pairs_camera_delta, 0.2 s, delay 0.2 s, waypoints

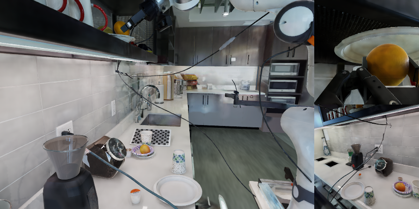R -138 -292 743, -75 66 -11, 29 18 -94, 60. Camera 575, 0 -98 -20

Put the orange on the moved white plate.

position x=-6 y=+18 z=+14 rotation rx=+0.6 ry=+1.1 rz=+1.0 grip=-40
